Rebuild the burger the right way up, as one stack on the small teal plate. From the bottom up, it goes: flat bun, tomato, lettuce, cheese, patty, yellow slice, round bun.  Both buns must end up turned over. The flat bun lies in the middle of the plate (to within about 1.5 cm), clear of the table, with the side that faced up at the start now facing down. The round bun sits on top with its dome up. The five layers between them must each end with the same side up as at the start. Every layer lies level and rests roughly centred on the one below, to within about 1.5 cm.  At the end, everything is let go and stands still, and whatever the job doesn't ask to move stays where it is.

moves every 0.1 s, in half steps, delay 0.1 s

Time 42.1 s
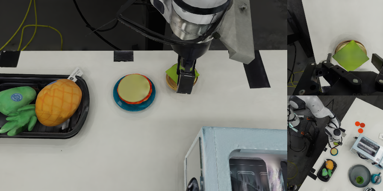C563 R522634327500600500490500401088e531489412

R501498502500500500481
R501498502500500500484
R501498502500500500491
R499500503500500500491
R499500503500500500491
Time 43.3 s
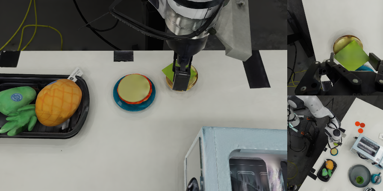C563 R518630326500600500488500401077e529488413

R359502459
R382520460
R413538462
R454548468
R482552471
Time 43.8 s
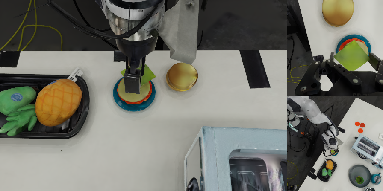C563 R496628323500600500487500401077e522489411

R498546474
R502538474
R499528476
R497520477
R496516479
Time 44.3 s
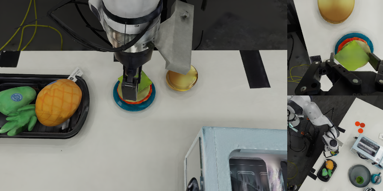C563 R495633322500600501488501401077e521492408

R496514479
R496516479
R495514482
R497514486
R497508490
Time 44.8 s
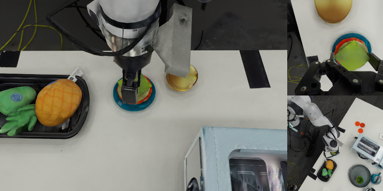C563 R495634320501600501489501401077e521494407

R500504496
hold
hold
R500496500
R501496502
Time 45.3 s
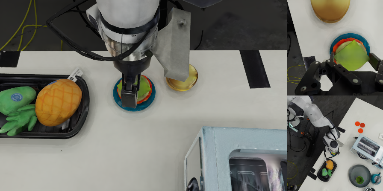C563 R495635319501600500490500401077e520495406

R501496502
R502496504
R502496504
R502498504
R502498504
R500498504
R502498504
R500498504
R500498504
R502498504
R500498504
R502496504
R499496503
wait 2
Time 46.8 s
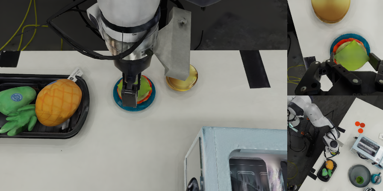C563 R495635319501600500490500401077e520495406

hold
hold
hold
R497502499501500502514
R497502499501500502510
R499502498501500502510
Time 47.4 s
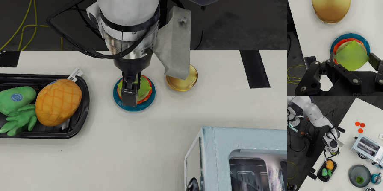C563 R495634319501600500490500401081e520494406

hold
hold
hold
hold
hold
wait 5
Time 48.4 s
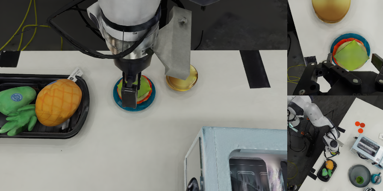C563 R495634319500600500490500401087e521494406

hold
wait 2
R499492498
R499486498
R511476503
R523464509
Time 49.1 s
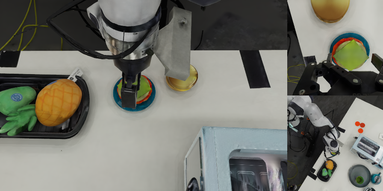C563 R494634319499600500490500401087e522494407

R564460523
R601456538
R629466552
R639480563
R610496560
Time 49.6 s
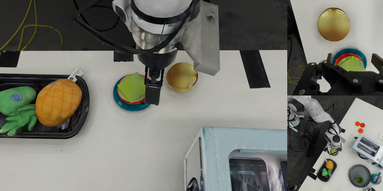C563 R511630321499600500490500401087e528491410

R579506551
R539512536
R515514524
R501512515
R500510509
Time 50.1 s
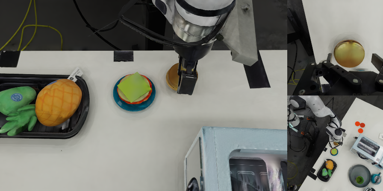C563 R522633326499600502490502400087e533490413

R501508506
R503506505
R505504504495502496500
R505502504495502496500
R505502504495502496500
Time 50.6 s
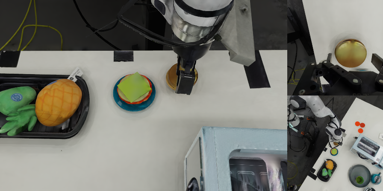C563 R521634327498600501490501400087e533490412

R507502505
R505500504
R504496503
R501492502
R501492502
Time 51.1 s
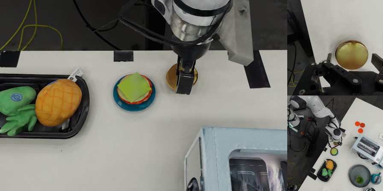C563 R522635327499600500488500401087e533490412

R503492501
R502494504
R502498504
hold
hold
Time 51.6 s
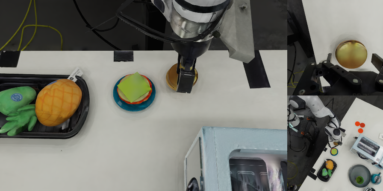C563 R522634327500600500489500401087e532489413

hold
hold
hold
R499502498500500500471
R499502498500500500471
R499502498500500500475
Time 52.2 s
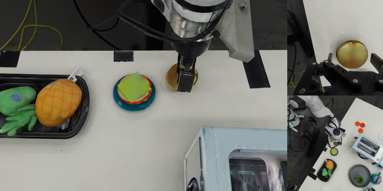C563 R522634328500600500489500401079e532489413

R499502498500500500484
R499502498501500502492
R499502498501500502492
R499498498501500502492
R499492498
R496480497
R494468497
R469452492
R445438486
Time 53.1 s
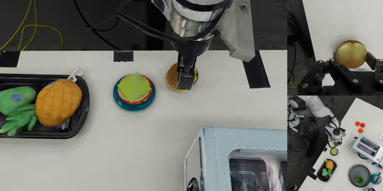C563 R522632327500600499489499401066e532489413

R401444479
R369452469
R364476469
R376496470
R411516477
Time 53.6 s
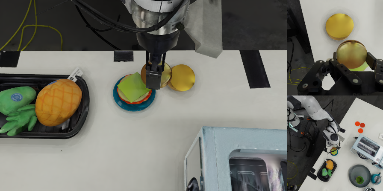C563 R501624322501600498488498401066e525487413

R444530480505496502490
R475536482505496502490
R492536484
R502528486
R502522487
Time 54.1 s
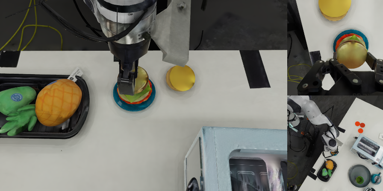C563 R494628321500600499489499401066e521490410

R501514488
R498508488
R498506488
R499504489
R499504489
R500506491
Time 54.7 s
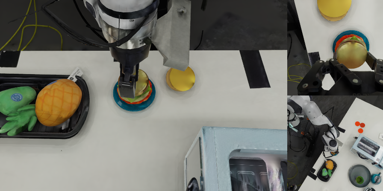C563 R494630321500600500490500401066e522491409

R501506493
R500504496
R501502497
hold
hold
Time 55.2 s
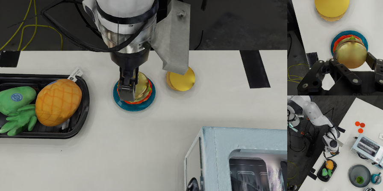C563 R494630319500600500490500401066e521492408

hold
hold
hold
R501498502500502500521
R501500502500502500521
R501500502500500500521
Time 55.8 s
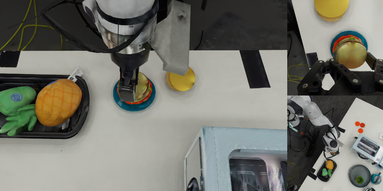C563 R494630319500600500490500401071e521493408

R499500503500500500512
hold
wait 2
R509500504
R517500507
R540500513
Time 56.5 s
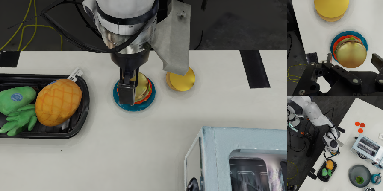C563 R494631319501600500490500401088e522493408

R559500519
R589500528
R609498536
R617500538497504504500
R614502537495506503500
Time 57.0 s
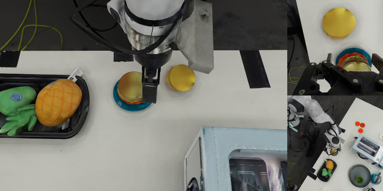C563 R509632323501600503492503400088e527492409

R588508531495506503500
R563512526495506503500
R531514516495506503500
R511516508493506504500
R501514502493506504500
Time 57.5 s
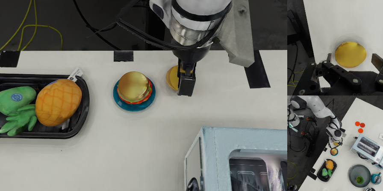C563 R523635327502600503492503400088e533491411

R497514499493504504500
R499512498495504503500
R498510496495504503500
R497506495495504503500
R497504495495504503500
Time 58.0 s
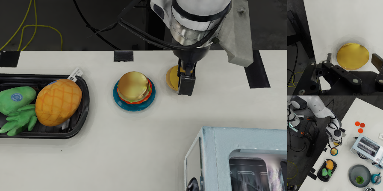C563 R523636328502600503491503400088e533492411

R496504493493504504500
R496504493493504504500
R498504496496502505500
R500504500
hold
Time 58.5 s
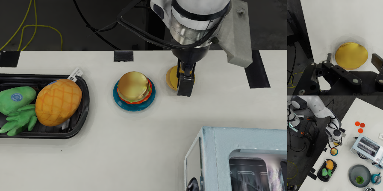C563 R522637327501600500490500401088e534492411

hold
hold
hold
R496498500
R496498500
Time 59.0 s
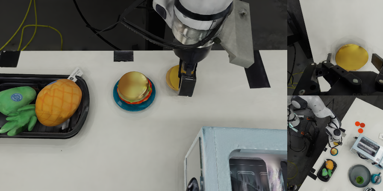C563 R523637327500600500489500401088e534492411

R494498501
R496498500
R496498500
hold
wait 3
R501500502502500499474
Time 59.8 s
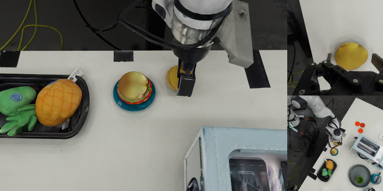C563 R522637327499600500490500401088e534492411

R501502502502500499474
R501502502502500499478
R501502502502500499487
R501500502502500499492
R501500502502500499492
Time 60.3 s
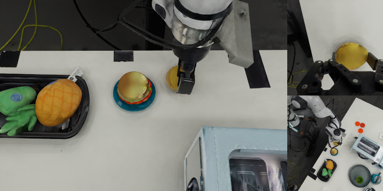C563 R522637327499600500490500401070e534491412

R501496502502500499492
R501490502
R500478500
R500464500
R481438494
R464416487
R420414476
R384422468
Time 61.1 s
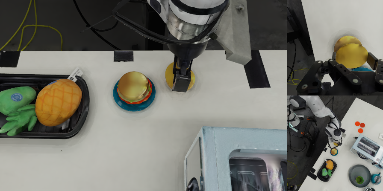C563 R518631326498600501490500401070e533490413

R376454466
R380482465500498496490
R415506472500496496490
R446522474500494496490
R479530477500494496490
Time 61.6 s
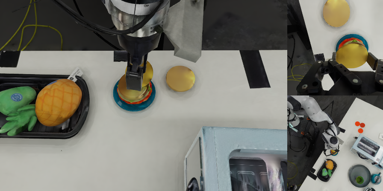C563 R495624322498600501486500401070e525488412

R500532478498494496490
R509528479497494495490
R512520480497494495490
R509512479496496493490
R508506480495496494490
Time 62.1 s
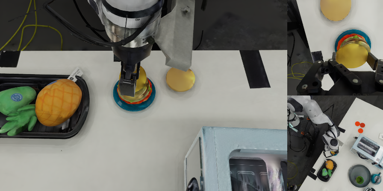C563 R494629322497600502488502401070e524491409

R506504481495496494490
R506502481495496494490
R506502481495496494490
R504502482495496494490
R502504487
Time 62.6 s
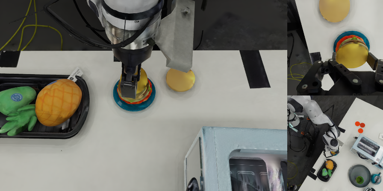C563 R494629321499600502489501401070e524492409

R501504493
R500502496
hold
hold
hold
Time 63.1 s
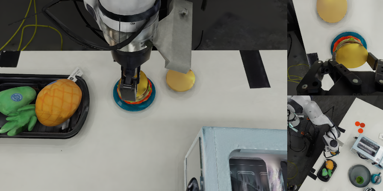C563 R495629319500600500490500401070e523492408

hold
hold
R499500503500502500518
R499500503500502500518
R499500503500502500517
R499500503501500502509
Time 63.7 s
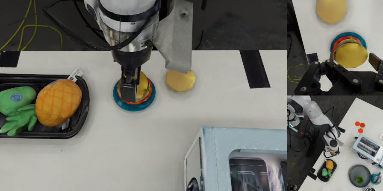C563 R495629319500600500490500401083e523492408

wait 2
R499492503
R500484504
R505472509503504492500
R512462514505508484500
R523456526508516464500
R531454538510522445500
R538456543504526430500
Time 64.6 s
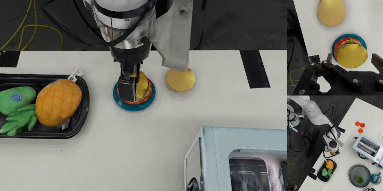C563 R496627320508600501484502401087e520491409

R541458544500530421500
R546462548491534419492
R553466554485536420492
R556470556477540426494
R559472557474544432500
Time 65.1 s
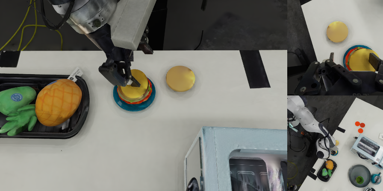C563 R502625326551586490464510407079e506487411

R559472557467550441500
R557472558463554447500
R552474556462560457500
R547476555462564466500
R541480548463568476500
